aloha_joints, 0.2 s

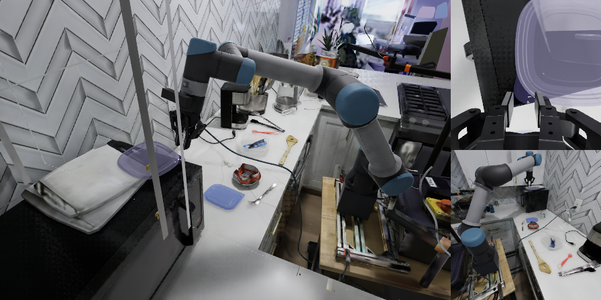R joints -149 -53 37 -90 -78 -47, 586 564 407, 12 31 -94, 98 -20 6, 24. Camera 159 1153 875, 35 -74 -57, -90 -43 0
[-2.603, -0.928, 0.653, -1.568, -1.369, -0.812, 0.29]

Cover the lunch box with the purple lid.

[-2.549, -0.721, 0.223, -1.398, -1.360, -0.708, 0.29]
